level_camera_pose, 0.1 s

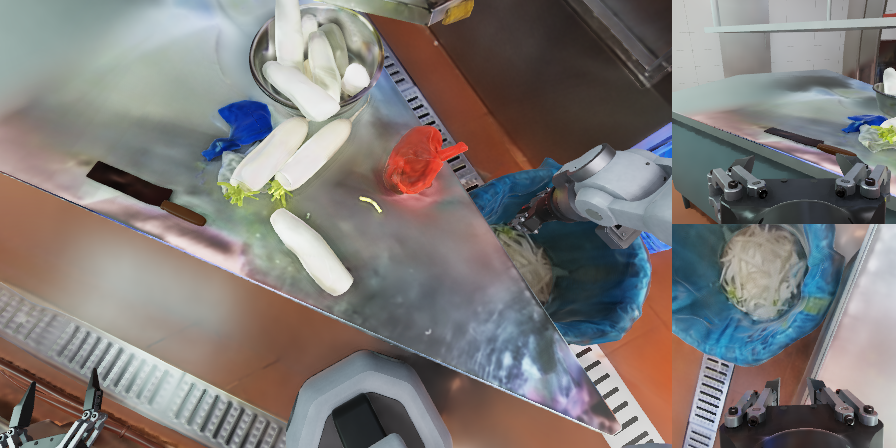R 386 715 240, 2 99 17, -70 14 -70, 31. L -410 574 -60, -20 27 94, 98 -1 22, 90. Camera 770, 0 95 30, 100 0 0
R597679310502599517430514430031 L398643235480527594598499522090

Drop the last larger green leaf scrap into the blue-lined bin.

R588675308500599515432511428032
